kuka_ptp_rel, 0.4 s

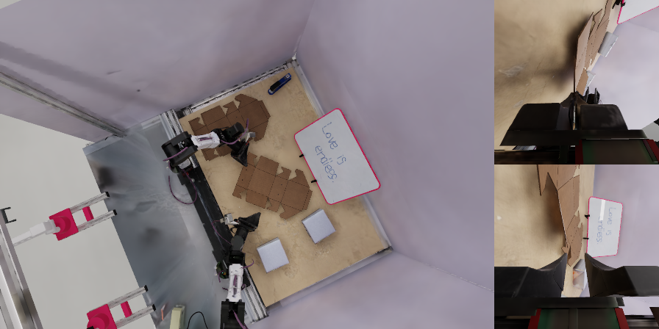R joints 60 62 8 33 17 -70, 220 -88 106, 70 63 -34, 41 4 91, 37. L joints 3 94 38 -2 53 -51, 292 165 73, 34 -78 -52, 42 -37 83, 2. Camera 236 43 1490, 4 8 -100, 89 -45 0

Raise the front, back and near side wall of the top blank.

R: PTP_REL {A1 -0.61, A2 -1.27, A3 2.84, A4 -7.76, A5 -0.81, A6 6.72}
R: GRIP(24.3)
L: PTP_REL {A1 -1.70, A2 3.79, A3 -0.30, A4 2.64, A5 -3.29, A6 1.71}
L: GRIP(0.0)
